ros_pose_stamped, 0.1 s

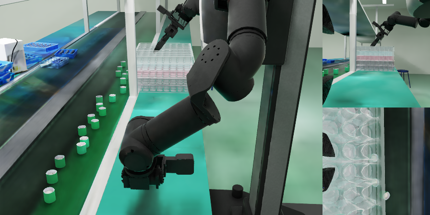R 306 -632 174, 62 1 -79, 2 -100 0, 17. L 248 220 121, -2 -100 0, 0 0 -100, 65. Camera 160 1155 582, 6 -92 -38, -100 -6 0
right_pose: {position: {x: 0.3059, y: -0.6322, z: 0.1742}, orientation: {x: -0.945, y: -0.008, z: -0.326, w: 0.002}}
right_gripper: {position: 0.0166}
left_pose: {position: {x: 0.2484, y: 0.2202, z: 0.1213}, orientation: {x: -0.009, y: -0.707, z: 0.707, w: 0.009}}
left_gripper: {position: 0.0653}

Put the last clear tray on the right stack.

right_pose: {position: {x: 0.3054, y: -0.6320, z: 0.1748}, orientation: {x: -0.945, y: -0.008, z: -0.326, w: 0.003}}
right_gripper: {position: 0.0259}
left_pose: {position: {x: 0.2482, y: 0.2202, z: 0.1210}, orientation: {x: -0.009, y: -0.707, z: 0.707, w: 0.009}}
left_gripper: {position: 0.0662}
